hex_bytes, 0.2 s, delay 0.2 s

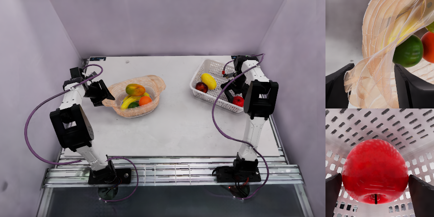R 391 889 568, 3 100 -10, 94 1 35, 83. L -304 831 543, 36 82 44, 83 -50 25, 51. Camera 949, -2 86 51, 100 2 0

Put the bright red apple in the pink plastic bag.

7FE7F9808800800800001800800800800800800DD1
